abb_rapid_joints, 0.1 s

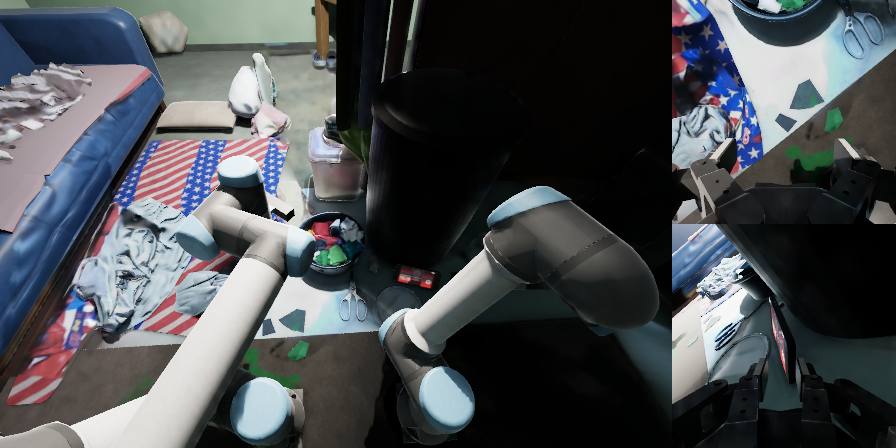R joints -249 -64 114 -78 -56 -128, 365 -386 78, 25 88 -39, 73 -44 -53, 26. L joints -204 -117 117 -88 -90 17, 321 204 312, -3 1 -100, -65 -76 1, 85. Camera -89 46 952, 63 -3 -78, -5 -100 0
T_ROB_R: MoveAbsJ [-248.7,-63.7,113.9,-78.3,-56.2,-128.1], vmax, fine, tool0;
T_ROB_R: g_MoveTo 25.9;
T_ROB_L: MoveAbsJ [-203.9,-117.0,116.8,-88.2,-90.3,16.6], vmax, fine, tool0;
T_ROB_L: g_MoveTo 84.9;

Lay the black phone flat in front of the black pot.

T_ROB_R: MoveAbsJ [-245.6,-55.3,104.4,-69.3,-59.4,-136.4], vmax, fine, tool0;
T_ROB_R: g_MoveTo 25.8;
